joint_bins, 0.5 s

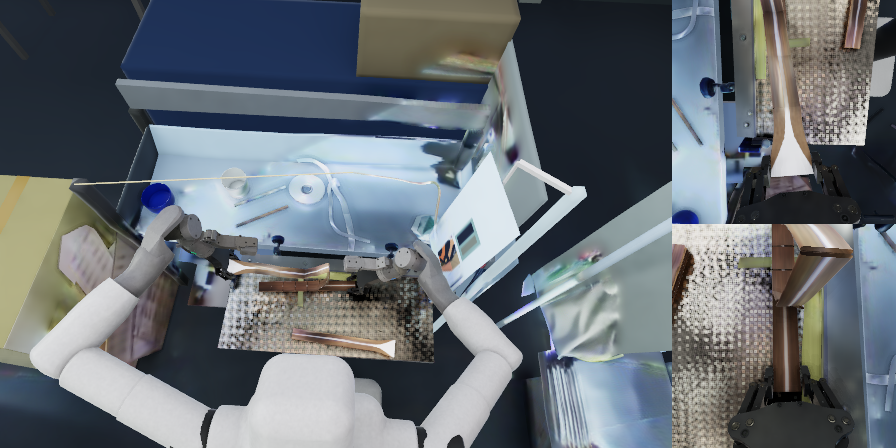R joints 60 40 -76 -76 25 14 61, 439 -60 16, -7 64 -76, 99 12 0, 32. L joints -122 64 119 -97 -32 33 -80, 408 283 191, 2 -25 -97, -100 -10 1, 48. Camera 36 -34 1229, 46 3 -89, 7 -100 1

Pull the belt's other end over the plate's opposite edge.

136 140 132 116 130 133 136 71 129 144 126 121 124 116 133 127
